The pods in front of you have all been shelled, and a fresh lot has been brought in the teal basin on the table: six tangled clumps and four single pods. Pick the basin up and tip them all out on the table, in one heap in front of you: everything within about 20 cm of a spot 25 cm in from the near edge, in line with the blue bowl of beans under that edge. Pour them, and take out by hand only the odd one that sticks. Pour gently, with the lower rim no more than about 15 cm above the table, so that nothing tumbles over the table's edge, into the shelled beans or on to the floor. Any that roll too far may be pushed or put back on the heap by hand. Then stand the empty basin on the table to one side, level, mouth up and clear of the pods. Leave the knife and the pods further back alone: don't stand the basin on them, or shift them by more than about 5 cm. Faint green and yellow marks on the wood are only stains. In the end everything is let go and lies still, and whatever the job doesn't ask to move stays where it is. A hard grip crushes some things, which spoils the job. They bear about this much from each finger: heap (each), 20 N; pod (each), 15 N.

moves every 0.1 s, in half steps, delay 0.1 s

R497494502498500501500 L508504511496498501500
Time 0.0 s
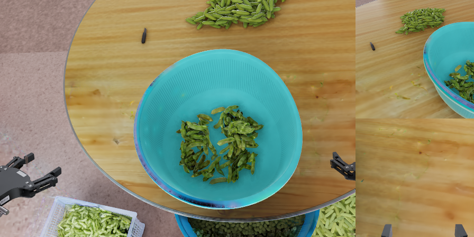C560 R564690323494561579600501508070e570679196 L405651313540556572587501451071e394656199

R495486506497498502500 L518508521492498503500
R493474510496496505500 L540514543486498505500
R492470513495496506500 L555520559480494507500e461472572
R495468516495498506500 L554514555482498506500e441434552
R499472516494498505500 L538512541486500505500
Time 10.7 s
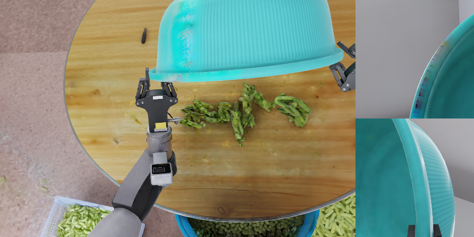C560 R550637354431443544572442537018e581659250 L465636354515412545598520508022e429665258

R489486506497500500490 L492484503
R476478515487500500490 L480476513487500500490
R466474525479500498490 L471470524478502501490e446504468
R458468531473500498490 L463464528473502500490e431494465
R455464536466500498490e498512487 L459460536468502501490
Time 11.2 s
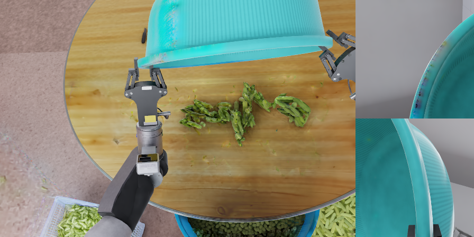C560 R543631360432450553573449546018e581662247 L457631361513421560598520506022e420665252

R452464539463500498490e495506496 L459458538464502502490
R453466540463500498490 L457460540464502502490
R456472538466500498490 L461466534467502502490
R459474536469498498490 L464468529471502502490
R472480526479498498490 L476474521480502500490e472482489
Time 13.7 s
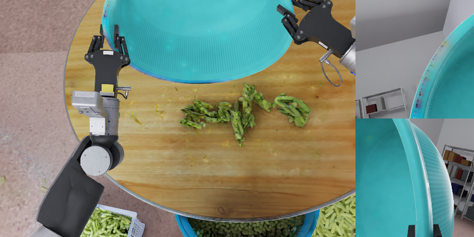C560 R528625376432484571573477565018e579658253 L443625377514461591598520493022e398654246

R458498534471500502490 L461498542471502502490
R452502539468502501490 L453502548468500501490
R443504538467502502490 L444506549467500500490
R435506534465502504490 L437510550466502501490
R426504525462502503490 L428510541461502502490
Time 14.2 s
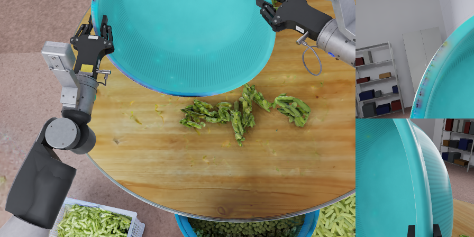C560 R519629385434505575575496566018e574652260 L434628388517487598597518485022e394647249

R422500519460500503490 L422506533461500502490e489466518
R416494505459500506490 L417502520461500502490e488464517
R412490493459502506490 L414504509458502501490
R407492480462502506490 L412504499460502500490
R407494473465502506490 L410506490463500500490
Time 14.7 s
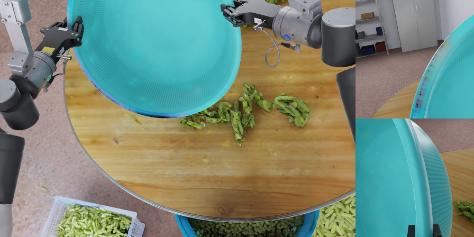C560 R501634388437533570577522560018e561643269 L416632393521526594596513475022e390636253

R405504464466502508490e443480511 L410516483464500502490
R406508458469502508490e444486505 L409520479468500501490
R410522453472500506490 L413536471468500501490
R410530450470500507490 L413546468468500501490
R414546449469502508490 L419558466468500501490
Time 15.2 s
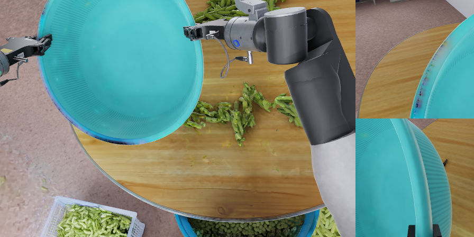C560 R481640379438551560579541546018e547639271 L395639387523554581595506469022e387624255

R423552451471500504490 L426564465468500501490
R431558455474500505490 L434572465470500503490
R438562457474500505490 L440574467471498502490
R447564463475502504490 L452576473474498502490
R456562468478502504490 L460574477478496504490
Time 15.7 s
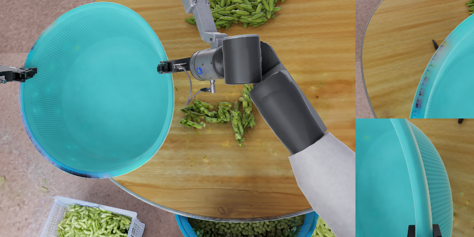C560 R464657367437563546578555532018e545638271 L378656378522574564594501466021e388618259

R470556477482500503490 L472568483482496503490
R480552483487500502490 L483564488487494502490
R487542492492500503490 L491554494491494502490
R492538496494502505490 L495552496494494502490e509526506
R494532499495506506490e510500500 L496548501497492502490e510528503
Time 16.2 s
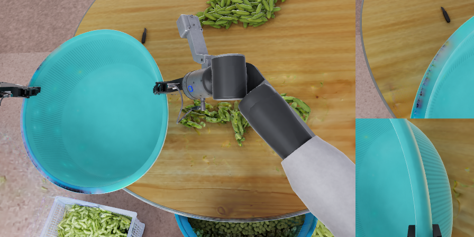C560 R459672363437567539577559524018e545638271 L374670375518582555595501468022e391619263

R494528502495508506490e511500502 L497544502498492501490
R500524510496508505490 L500538507498494501490
R498520517498510507490 L501534514498494501490
R496520518495508506490 L500532517498494501490
R496524515494508505490 L500532517497494500490
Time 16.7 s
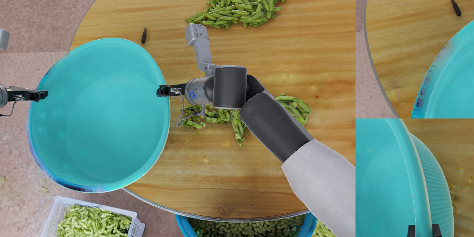C560 R459678367437565543576563516018e545638271 L374678378513582556596504472022e394623265

R496522508497506502490 L501530512
R494518502 L499526506
R492512496 L499520498
R494508492 L498516494
R493506490 L498514494
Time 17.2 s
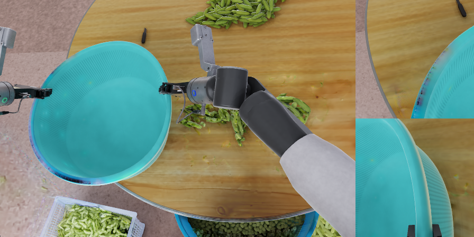C560 R460681370437564545575565512018e544634273 L374681382512582556596505473022e399622270

R493506490 L498514494
R493506490 L497514492
R493506490 L497514492
R493506490 L498512494
R493506490 L498512494
R493506490 L498512494
R493506490 L498512494
R493506490 L498512494
R493506490 L498512494
R493504490 L498512494
R493504490496498501540 L498510491497498500538
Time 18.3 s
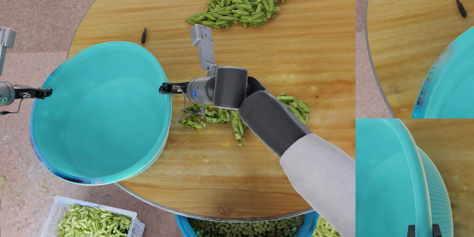C560 R460681370437564545575565512018e544634273 L374682382512582556596504473022e399622270

R494504489496498501540 L498510491497498500538
R501492494500500500533 L494502492498498501530
R512488499501502502513 L486496491498496501511
R529476488 L482474479
R544464479 L479456466
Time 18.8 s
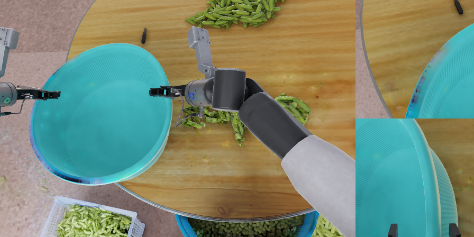C560 R459681367437565543575565513057e548636272 L376681380513583554596503472058e397623268

R563450467 L473434440
R579446455 L471422422
R599458445e614526469 L469434413
R609472438e619526458 L473454410
R619484435 L475478431
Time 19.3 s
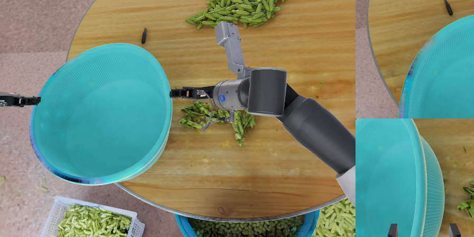C560 R480669354437564543575565513057e573643265 L373664362514583555596502472058e383620250

R618486431 L476488455
R620488430 L486498478
R620490430 L486500491
R620490430e586510415 L489500496
R620490430e581504409 L488500497
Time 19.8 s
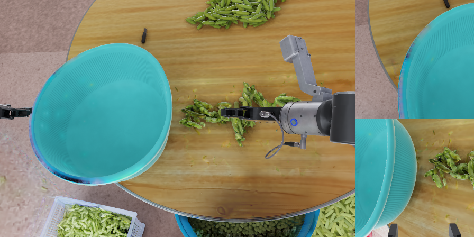C560 R505665337436564543574565513057e597646250 L372663356513583554596503472058e379619242

R617490429 L488500497
R620490430 L490500497
R609492435 L494500499
R597496442
R569498458
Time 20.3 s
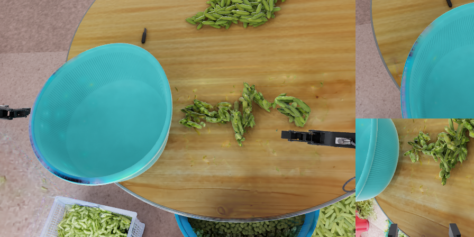C560 R532661320436563543574566514057e615641227 L370663356512583554596504473058e378618241

R546500475
R520500487
R509502496
hold
hold
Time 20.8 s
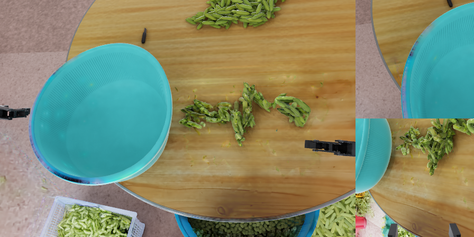C560 R540661316437564543575565513057e621635219 L370663356512583554596504474058e378618241

hold
hold
hold
hold
hold
hold
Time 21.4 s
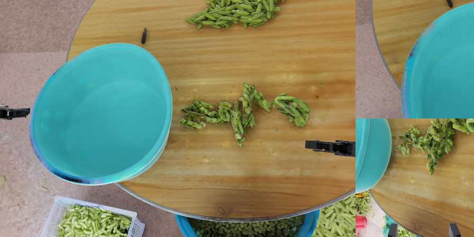C560 R540661316437564543575565512057e621635219 L370663356512583554596504474058e378618241

hold
hold
hold
hold
hold
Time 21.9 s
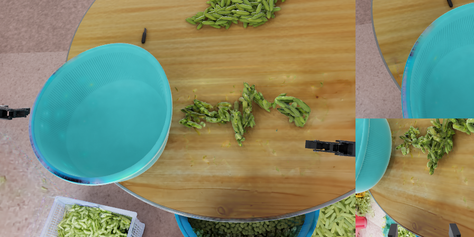C560 R540661316437564543575565512057e621635219 L370663356512583554596504474058e378618241

hold
hold
hold
hold
hold
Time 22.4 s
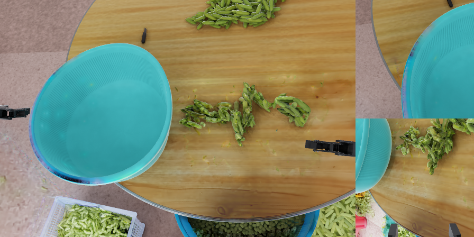C560 R540661316437564543575565512057e621635219 L370663356512583554596504474058e378618241

done
